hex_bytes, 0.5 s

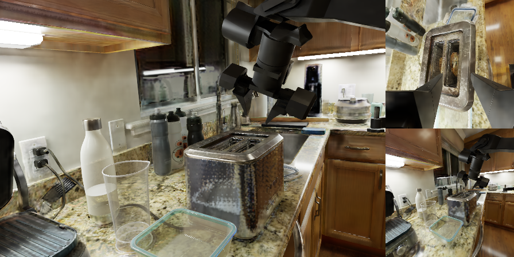R 139 84 546, -5 79 61, 80 40 -45, 44. Camera 355, -1 19 98, 100 6 0

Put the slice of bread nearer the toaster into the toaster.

done
